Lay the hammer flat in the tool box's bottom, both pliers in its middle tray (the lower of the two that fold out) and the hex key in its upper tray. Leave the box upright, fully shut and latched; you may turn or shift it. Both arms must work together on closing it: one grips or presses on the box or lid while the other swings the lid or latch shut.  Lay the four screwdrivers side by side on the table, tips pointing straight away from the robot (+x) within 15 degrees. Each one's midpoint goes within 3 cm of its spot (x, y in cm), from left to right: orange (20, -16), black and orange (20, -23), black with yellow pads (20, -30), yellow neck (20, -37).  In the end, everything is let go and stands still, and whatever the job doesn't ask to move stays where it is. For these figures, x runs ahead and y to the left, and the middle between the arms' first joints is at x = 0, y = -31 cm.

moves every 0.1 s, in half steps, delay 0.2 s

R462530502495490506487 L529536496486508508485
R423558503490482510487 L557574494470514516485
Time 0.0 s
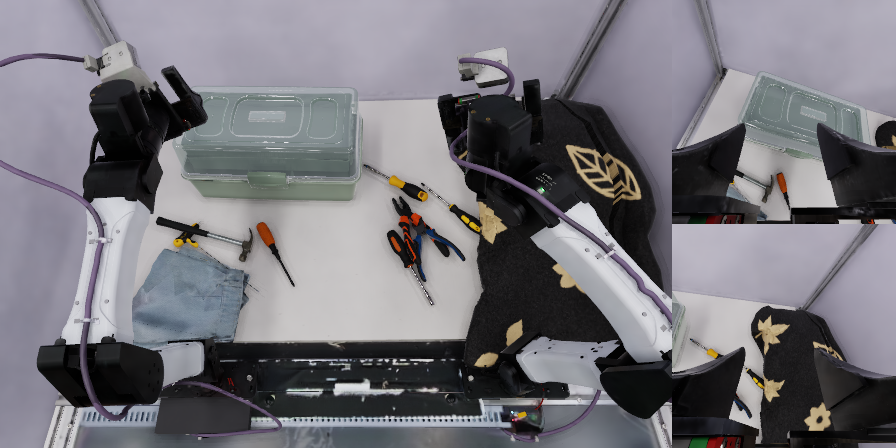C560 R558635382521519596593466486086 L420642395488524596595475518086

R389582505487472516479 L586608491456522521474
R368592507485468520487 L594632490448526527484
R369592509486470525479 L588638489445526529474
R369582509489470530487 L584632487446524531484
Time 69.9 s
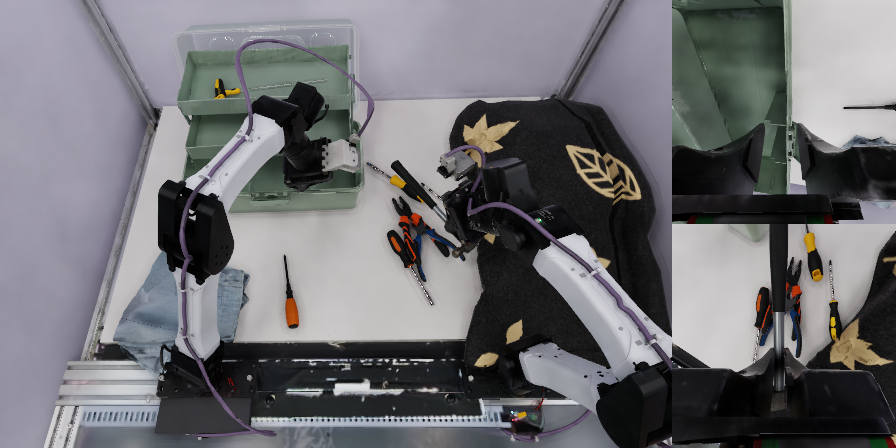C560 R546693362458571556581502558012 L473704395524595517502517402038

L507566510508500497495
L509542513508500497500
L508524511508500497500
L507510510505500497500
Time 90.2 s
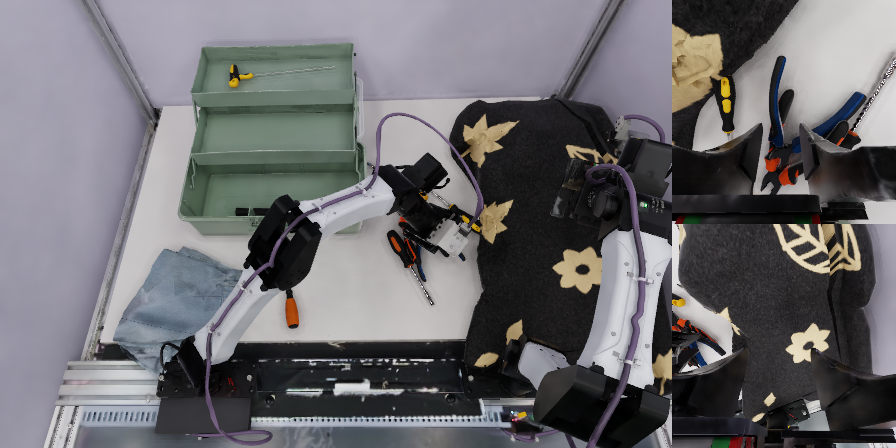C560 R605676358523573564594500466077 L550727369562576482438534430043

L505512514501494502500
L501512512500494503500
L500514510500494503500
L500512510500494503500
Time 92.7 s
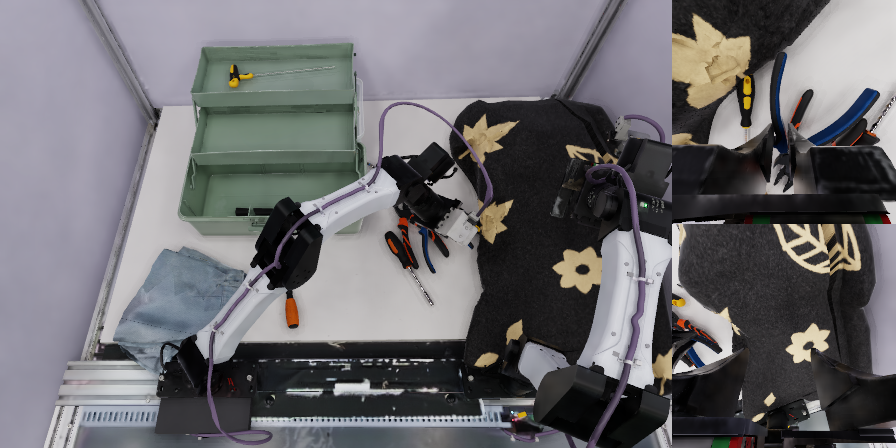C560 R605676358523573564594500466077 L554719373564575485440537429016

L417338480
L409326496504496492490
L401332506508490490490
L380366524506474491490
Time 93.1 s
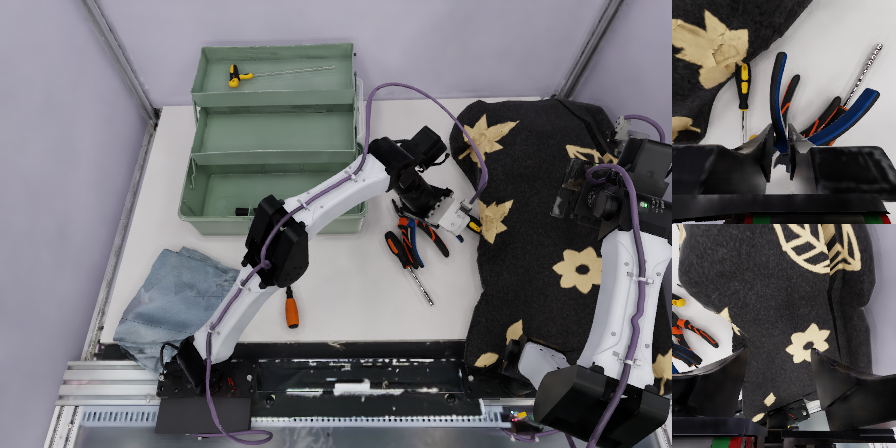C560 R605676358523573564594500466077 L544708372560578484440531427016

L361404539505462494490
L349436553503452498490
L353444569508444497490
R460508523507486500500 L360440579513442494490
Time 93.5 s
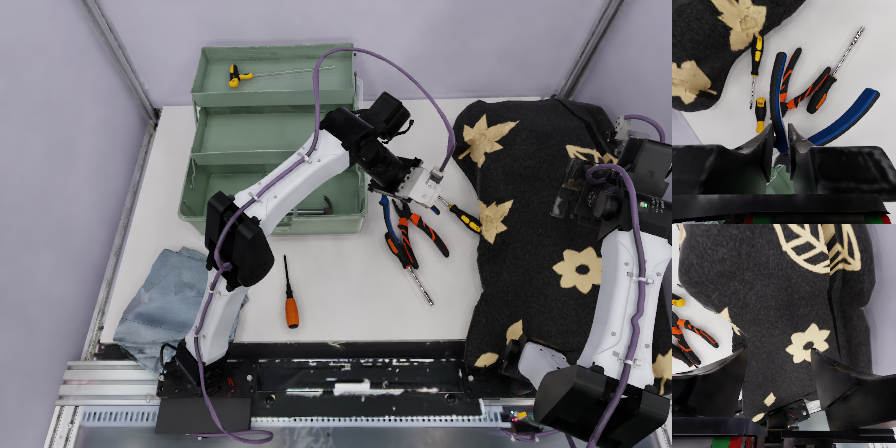C560 R605676358523573564594500466077 L526690377563577493450534420016

R417516546515474497500 L362438578514440492490
R381536560513464498500 L360436576514440492490
R374554557509464499500 L360434576515440494490
R382560554506470501500 L358436576515440494490
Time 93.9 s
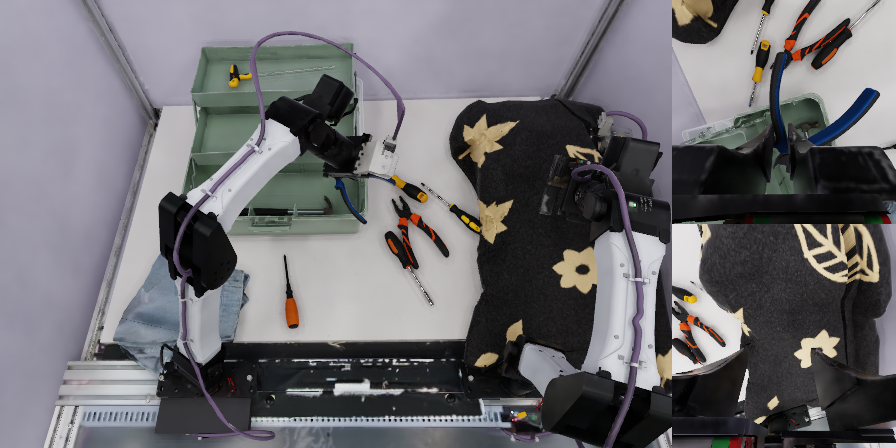C560 R596677363516571569597501477077 L503685388562578513475535410015

R384562557506472501500 L357440574514440495490
R382566558506472501500 L354446571512440496490
R382564558506472501500 L354446571512440496490
R382560558507472500500 L357444574513440498490
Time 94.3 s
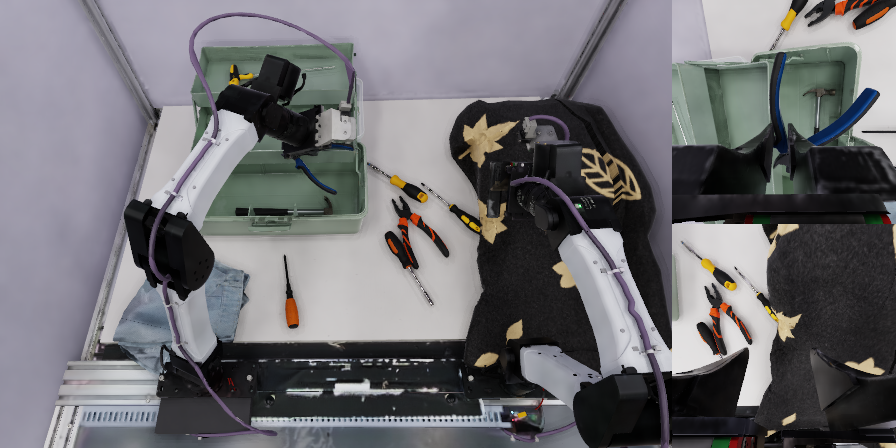C560 R574686370498570571600501501077 L480679400555577534503538408015

R381556560508470501500 L358438580516440498490
R378558559510468500500 L367444582519450499490
R377558558508468501500 L373470580514460500490
R395568549507472500500 L387500579511476502490
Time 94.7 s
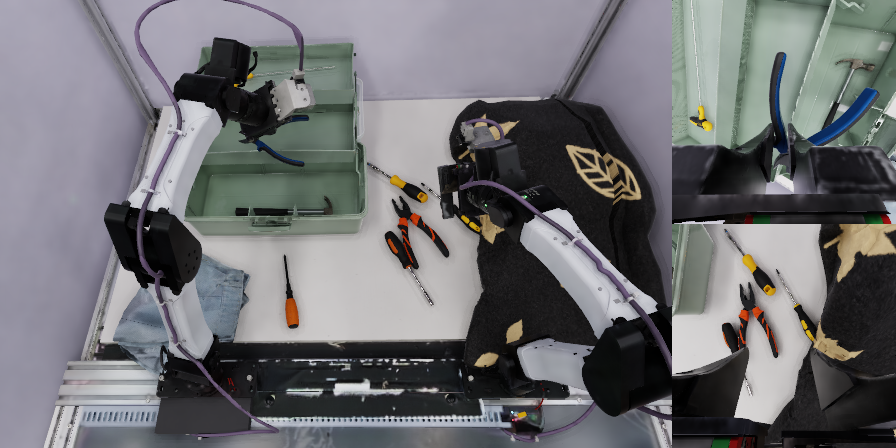C560 R553695378484570570598502521077 L457672412542574552530543415015

R414574541506476501500 L398508584515488504490
R450578530507484500500 L413510581518498505490
R477588519506490501500 L426506579522504507490
R495572503502494499500 L457508560524508503490
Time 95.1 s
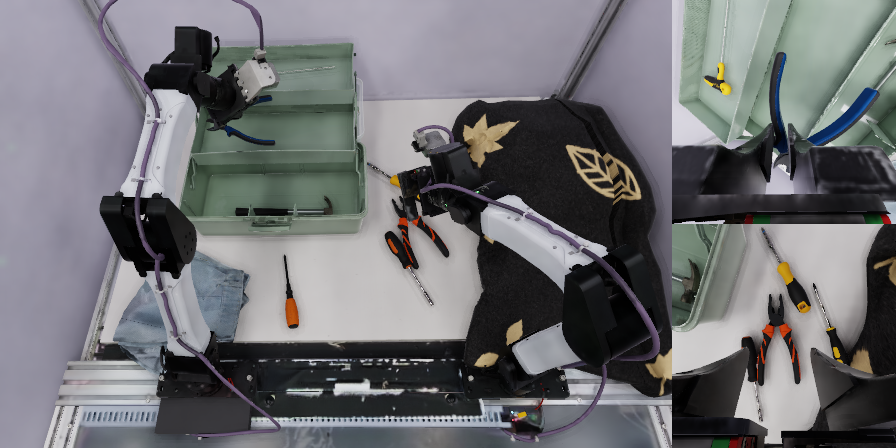C560 R536706385474570566594502535077 L438675423532574559543544421015

R502548499 L482512544523508501490
R501516502 L499528530520510501490
R501506502 L503538522516508498490
R504510495 L503536525515506497490
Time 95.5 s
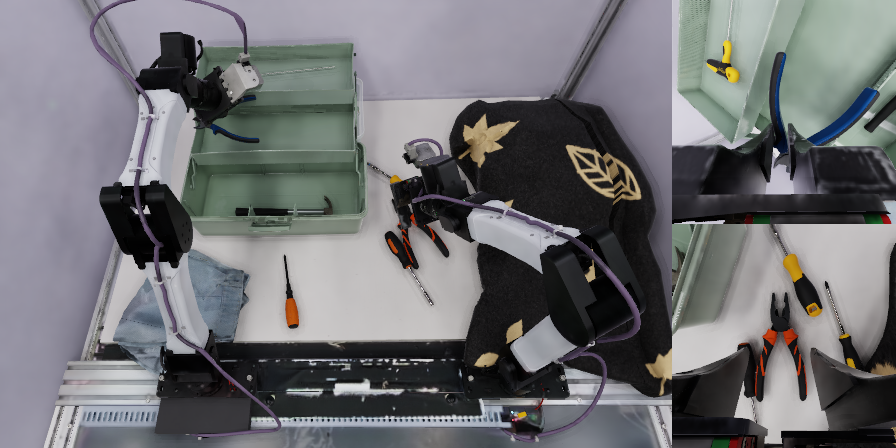C560 R535716386473570566593502536077 L429682430530574561542547422015

R507514493 L504530529513506494490
R508516490 L503520535509506491490
R508516490 L500526534501504487490
R506514491 L496540532490504485490
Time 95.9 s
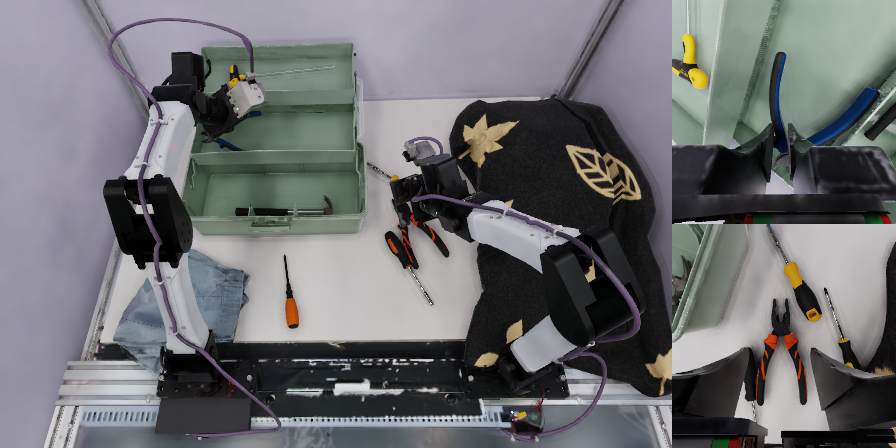C560 R534715387472569567593502537077 L430693430532574559542545421015

R505506497 L496538530487502485490
L495532521482502485490
L494540512478500486490
L496536501480500489490
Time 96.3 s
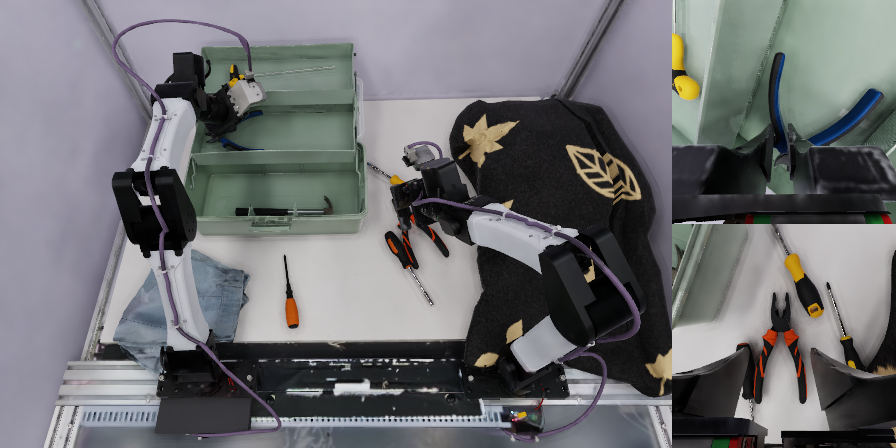C560 R535717386472570566592501538077 L429699436536575555543539419015

L496530491484500492490
L499528481487500495490
L499526481488500496490
L499526481488500496490
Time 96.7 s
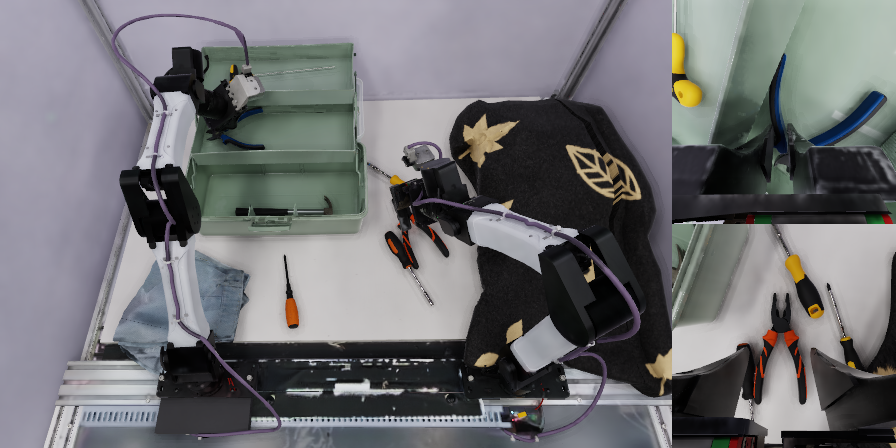C560 R534717386472570566592501538077 L428701439539576553544535417015

L499526481488500496490
L499526481488500496490
L500526483488500496490
L500526483489500498490
L501524487490500500490
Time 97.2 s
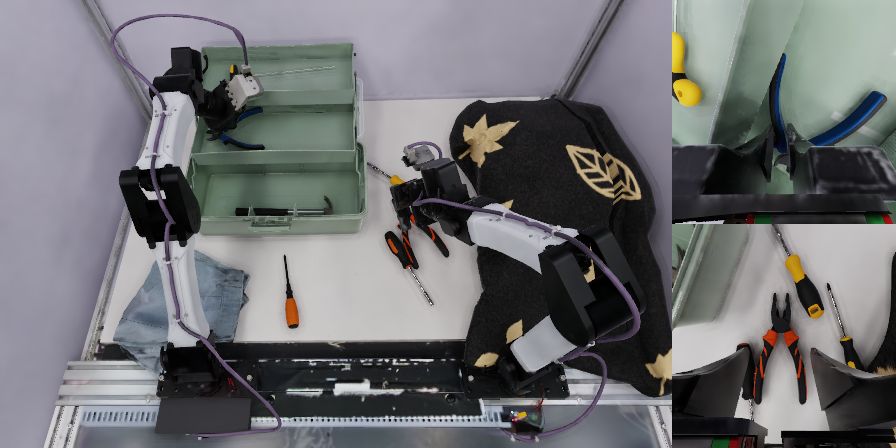C560 R534717386472570566592501538077 L428701439540575553544534417015

L499524488490498500490
L499524488490498500490
R502526506497504495500 L500508497497500500490
R502554510495508493500 L501492504503500500490
R502576513493510493495 L500496503503500500516
R505592514490512492495 L501498502500500500516
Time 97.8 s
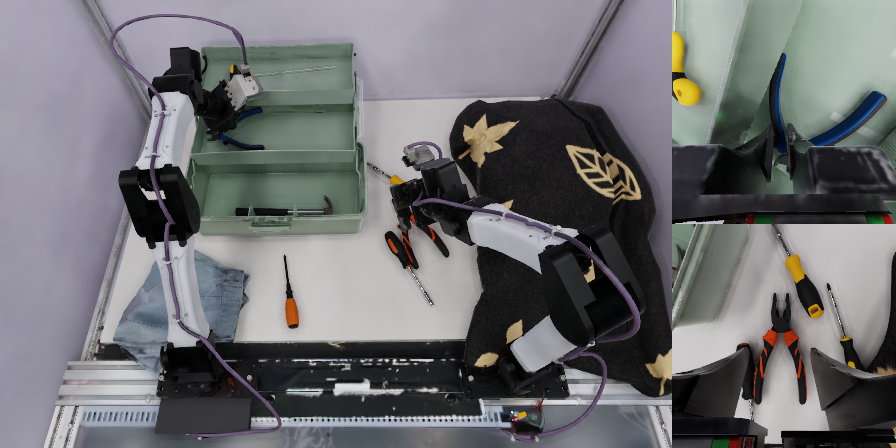C560 R534717386472570566592501538077 L428701439540575552544534417015

R502582510491510494500 L498462490505502494515
R499562513497508500500 L495416489514504488500
R495550513501506502500 L493380483520506483500
R494550512 L491354477523508481500
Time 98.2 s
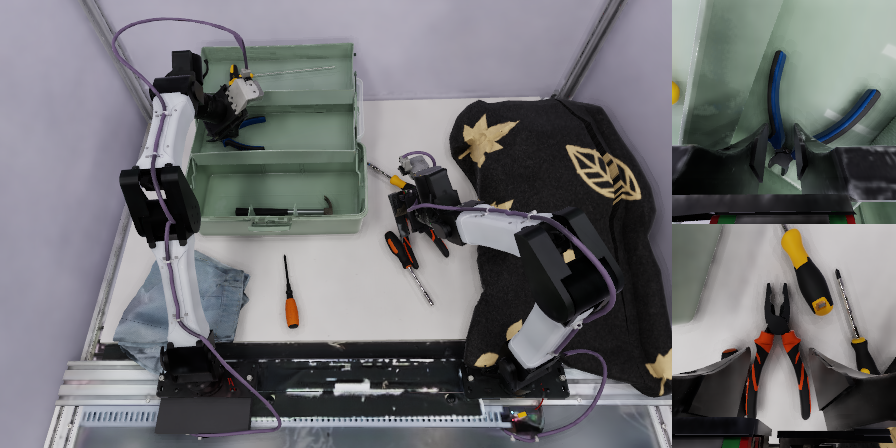C560 R535729387476574563593499537073 L428703436541577548545529415030

R494538509 L489326471531496478500
R493528505498504501500 L490304468539484475500
R495516503 L485306440531456468500
R497512502 L480318419522432462500
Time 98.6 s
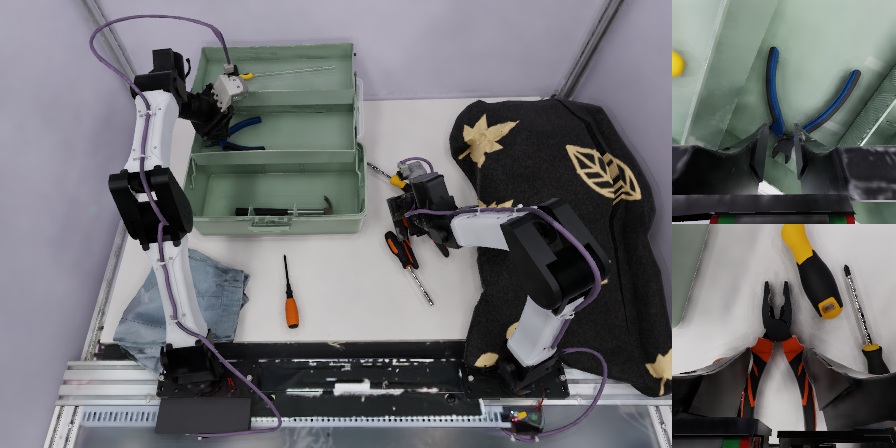C560 R534734388476573563593500536073 L425697431548575546549521416030

R496514501 L469338404511412456500
R497516500 L460354401502398454500
R497514500 L466386445507422468500
R498508501 L475418486513448484500
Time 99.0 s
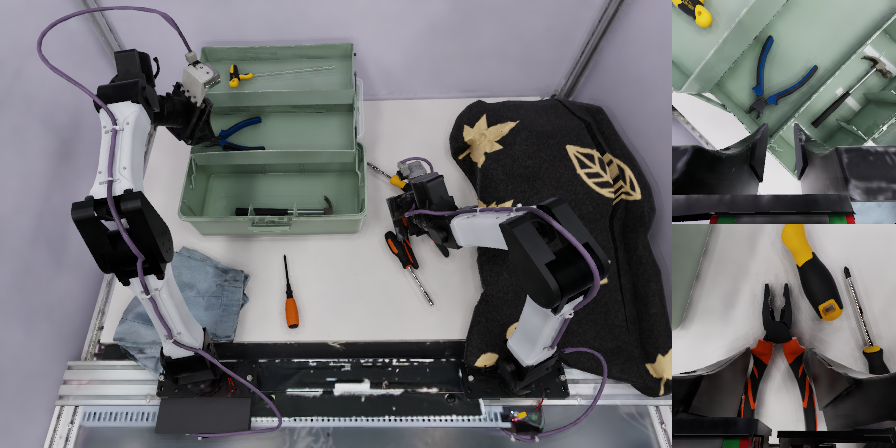C560 R534735388475573564593500536073 L421680412543569558576507435030

R501504502 L488444518517474496500
R503504500 L491462526518486502500
R503504500 L492462527521492505500
R502504499 L492462527522496507500
